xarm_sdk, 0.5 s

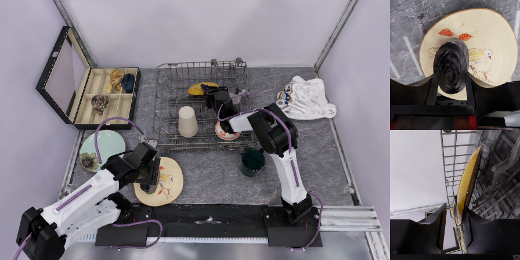R 531 2 98, 95 22 -21, -20 -5 -98, 28. L 137 222 57, 41 -8 -91, -18 -98 0, 47. Camera -171 9 950, 50 4 -87, 1 -100 -4
right.set_servo_cartesian([530.5, 2.2, 97.9, -102.2, -0.4, -77.1])
right.set_gripper_position(276)
left.set_servo_cartesian([137.0, 222.5, 56.9, 179.9, -24.6, -10.4])
left.set_gripper_position(469)

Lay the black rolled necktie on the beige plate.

right.set_servo_cartesian([481.2, -9.9, 145.8, -100.8, -1.2, -76.9])
right.set_gripper_position(283)
left.set_servo_cartesian([136.9, 222.6, 56.7, 179.9, -24.6, -10.4])
left.set_gripper_position(3)
